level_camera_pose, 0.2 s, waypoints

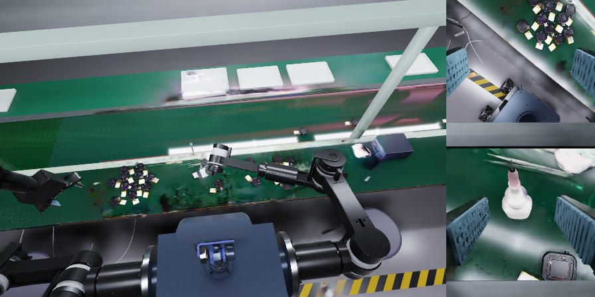R -125 1168 627, -22 87 45, 90 0 43, 60. L -549 843 367, -5 96 29, 71 -17 68, 84. Camera 1246, -2 84 54, 100 3 0
R469792407478587545590500543060 L363711342495596529571483568084

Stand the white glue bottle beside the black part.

R468794408478587545590500543054
